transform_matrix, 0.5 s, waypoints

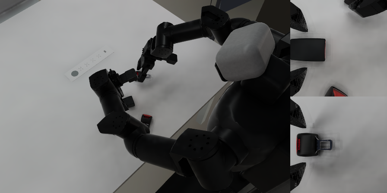R 598 -88 20, 26 26 -93, -71 70 0, 73. L 521 72 23, -14 -28 -95, -90 43 0, 74. Camera -40 489 1216, 37 -37 -85, -70 -71 0
right matrix: -0.651 -0.713 0.263 0.598 -0.662 0.702 0.264 -0.088 -0.372 -0.002 -0.928 0.020; gripper: 0.073
left matrix: -0.404 -0.904 -0.136 0.521 -0.860 0.427 -0.278 0.072 0.310 0.005 -0.951 0.023; gripper: 0.074

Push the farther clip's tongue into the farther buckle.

right matrix: -0.648 -0.714 0.265 0.599 -0.662 0.700 0.267 -0.088 -0.376 -0.003 -0.927 0.020; gripper: 0.009
left matrix: -0.413 -0.901 -0.130 0.521 -0.858 0.433 -0.278 0.070 0.306 -0.003 -0.952 0.023; gripper: 0.004
